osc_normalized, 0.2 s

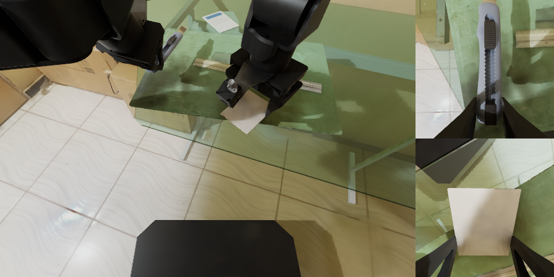R 457 -64 37, -1 1 -100, 69 72 0, 65. L 545 140 58, 43 -16 -89, -35 -94 0, 30. Base. Camera 218 26 312, 50 0 -87, 0 -100 0

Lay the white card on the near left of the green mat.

[-0.042, -0.101, 0.030, -0.003, -0.011, -0.210, -0.09, -0.044, -0.075, -0.001, 0.001, -0.002, -0.208, 1.00, 0.000, 0.000, 0.000]
